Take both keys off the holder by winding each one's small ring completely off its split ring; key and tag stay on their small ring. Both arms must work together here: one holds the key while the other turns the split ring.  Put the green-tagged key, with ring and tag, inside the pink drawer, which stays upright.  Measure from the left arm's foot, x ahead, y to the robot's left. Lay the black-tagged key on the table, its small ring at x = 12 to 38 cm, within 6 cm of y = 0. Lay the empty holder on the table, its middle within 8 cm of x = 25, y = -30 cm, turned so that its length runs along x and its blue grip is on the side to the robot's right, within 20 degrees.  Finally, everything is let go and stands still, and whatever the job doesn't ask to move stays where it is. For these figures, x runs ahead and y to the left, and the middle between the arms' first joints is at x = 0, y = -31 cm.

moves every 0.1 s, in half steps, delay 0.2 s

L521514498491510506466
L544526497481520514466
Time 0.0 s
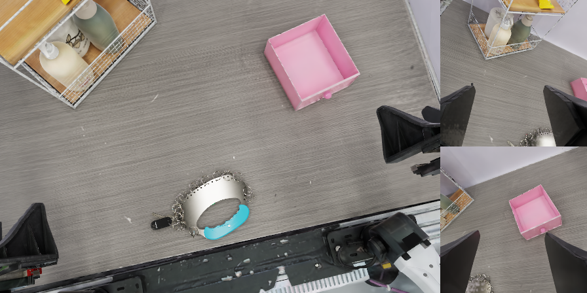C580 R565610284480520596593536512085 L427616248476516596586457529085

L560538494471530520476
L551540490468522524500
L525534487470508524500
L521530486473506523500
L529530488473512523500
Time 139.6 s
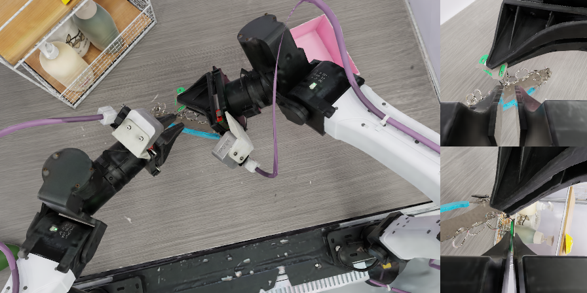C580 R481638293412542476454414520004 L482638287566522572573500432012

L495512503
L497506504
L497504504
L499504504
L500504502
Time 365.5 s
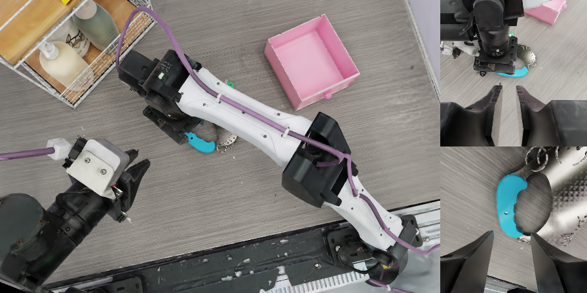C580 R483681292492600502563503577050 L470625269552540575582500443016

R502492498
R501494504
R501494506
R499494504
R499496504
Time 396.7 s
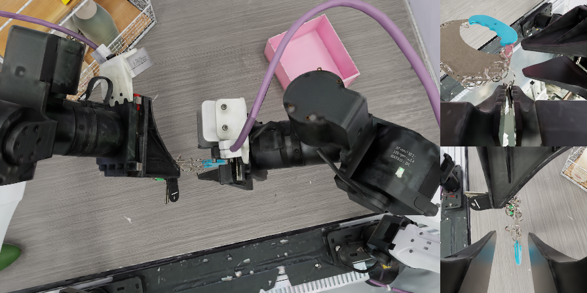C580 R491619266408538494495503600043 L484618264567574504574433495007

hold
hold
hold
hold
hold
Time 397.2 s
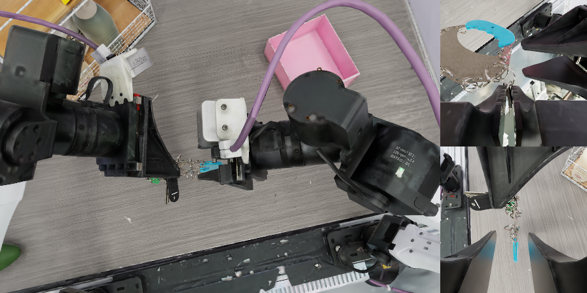C580 R491619266408538494495503600043 L484618264567574504574433495007

hold
hold
hold
hold
hold
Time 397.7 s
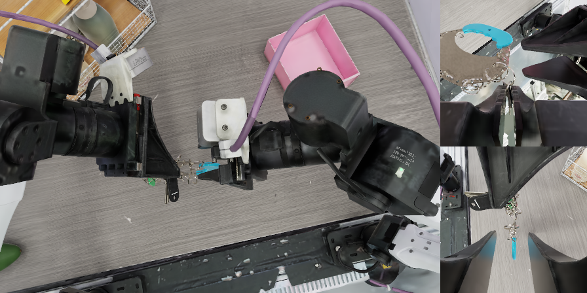C580 R491619266408538494495503600043 L484618264567574504574433495007

hold
hold
hold
hold
hold
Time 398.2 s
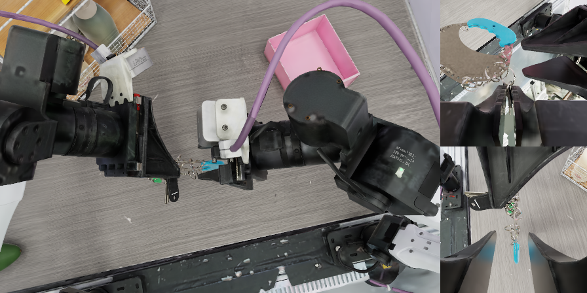C580 R491619266408538494495503600043 L484618264567574504574433495007

hold
hold
hold
hold
hold
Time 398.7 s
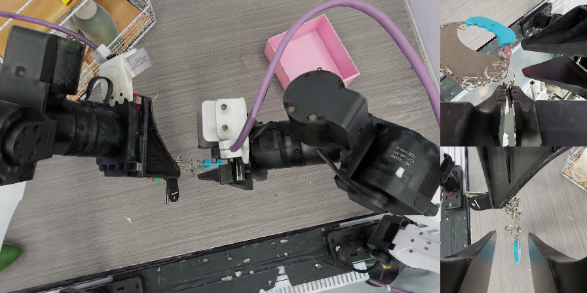C580 R491619266408538494495503600043 L484618264567574504574433495007

hold
hold
hold
hold
hold
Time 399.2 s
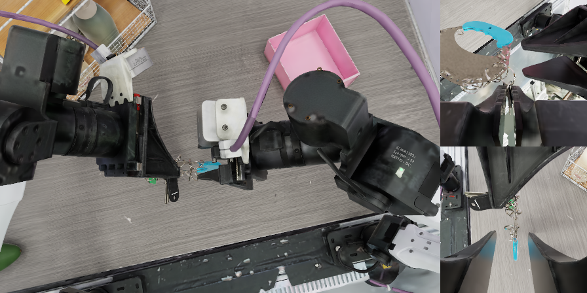C580 R491619266408538494495503600043 L484618264567574504574433495007

hold
hold
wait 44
R497500504500490508482
R496498507499478516482
R491498506497468524487
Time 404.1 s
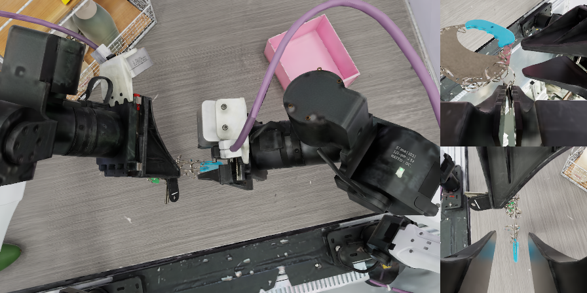C580 R491619266408538494495503600043 L484618264567574504574433495007

R489506504496462528500
R486514491496456528500
R485516485496452528500
R485510483496452530500
R485510483494454529500
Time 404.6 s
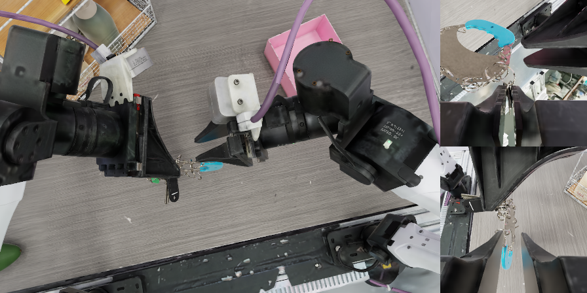C580 R490617270405526484484505599025 L484618264567574504574433495007

R488514481492458529500
R488514479488460528500
R494512480490468520500
R500506482493478513500
R505502485497488505500
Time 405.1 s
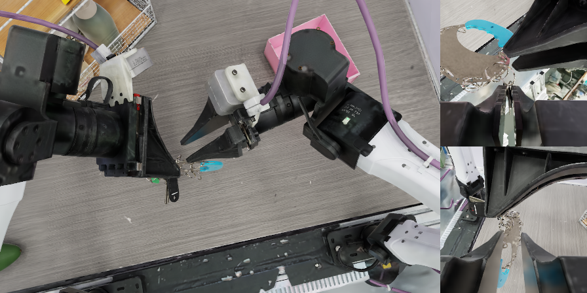C580 R486618269408509461461503592025 L484618264567574504574433495007

R507508485498492502500
R506516489495496497500
R508520491493498494500
R506520493493498494500
R505514495495500495500
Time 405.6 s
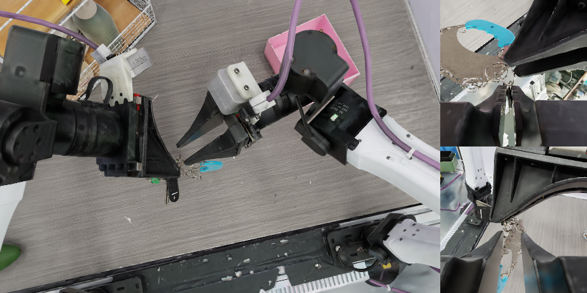C580 R485617268412502453453500588025 L484618264567574504574433495007

R502506498
hold
hold
hold
hold
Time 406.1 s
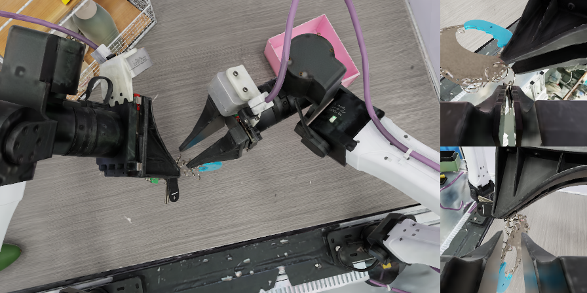C580 R486618267412502452452503588025 L484618264567574504574433495007

hold
hold
hold
hold
hold
hold
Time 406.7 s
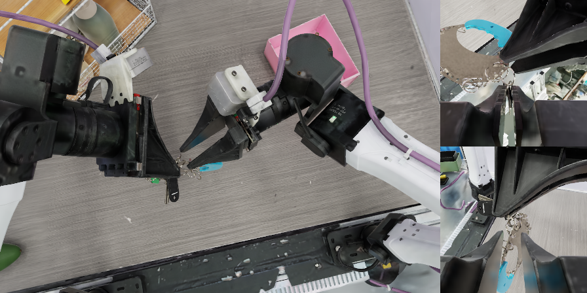C580 R486619267412503452452505588025 L484618264567574504574433495007

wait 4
R498498498
R495498497
R493498494
R491498496
R491498494
R488498491
R490498490
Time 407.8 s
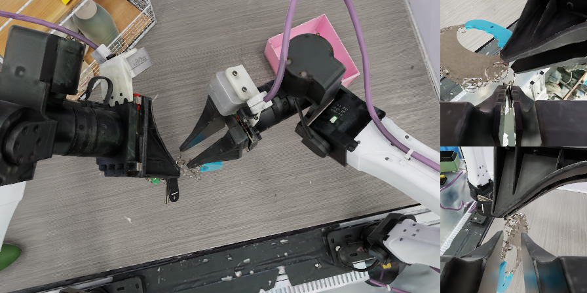C580 R486619267412503453453504588025 L484618264567574504574433495007

R490498490
R491496492
R493498492
R493498492
R493498492
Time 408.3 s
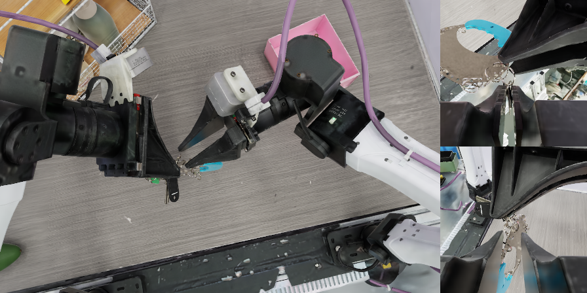C580 R485619267411503454454504589025 L484618264567574504574433495007

R493498492
R495496497
R496498499
R498496502
R498496502
R498498502
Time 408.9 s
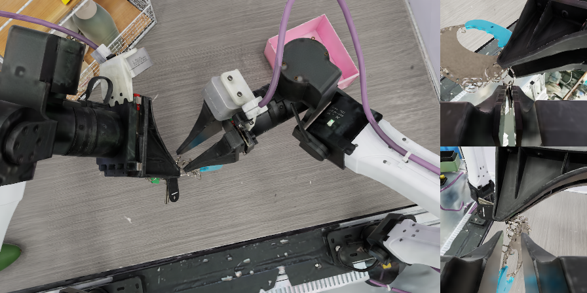C580 R485619266412503453453504588025 L484618264567574504574433495007

hold
hold
hold
hold
hold
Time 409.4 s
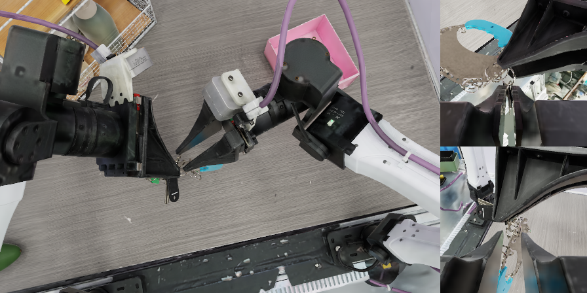C580 R485619266412503453453503588025 L484618264567574504574433495007

R500498502
R500496502
R498492502
R498492502
R500494500
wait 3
R500502500498500498495
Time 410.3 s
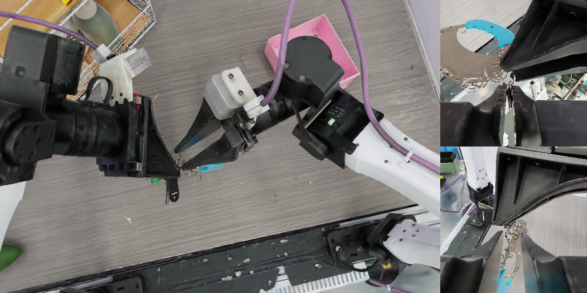C580 R484617266412502453453502588025 L484618264567574504574433495007

R500502500498500498495
R500502500498500498492
R500504500498500500492
R500504500498500500492
R500504500500500500493
R500502500500500500494
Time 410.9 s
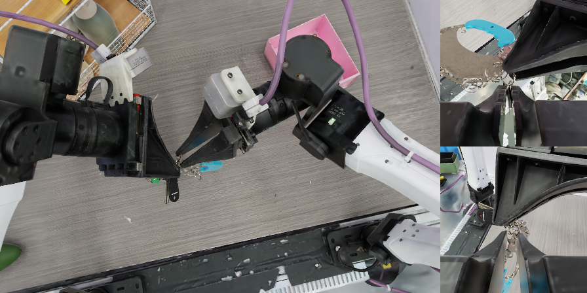C580 R484617266412503453453503588016 L484618264567574504574433495007

R500502498500498500495
R503502496500498500495
R503502496500498500495
R503502496
R503502496
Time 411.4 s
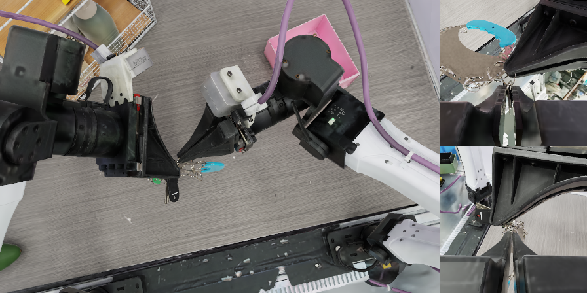C580 R484617267411503454454503589004 L484618264567574504574433495007

R503502496
R501502496
R501502496500498500506
hold
hold
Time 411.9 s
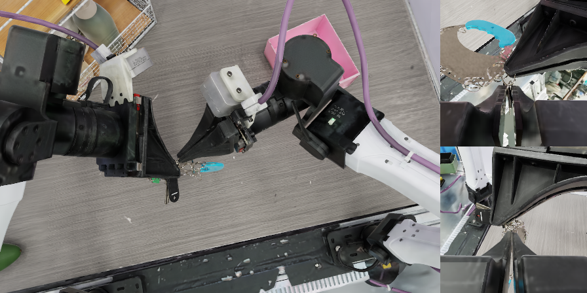C580 R484617267411503454454503589004 L484618264567574504574433495007

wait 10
R503502496500498500508
R503502495
R504504493
R504504491
R504504489
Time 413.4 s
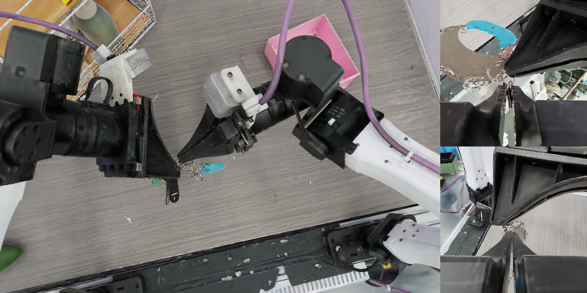C580 R484617267411503454454503589004 L484618263567574504574433495007

R505504487
R507504485
R508506483
R508504483
R507504485
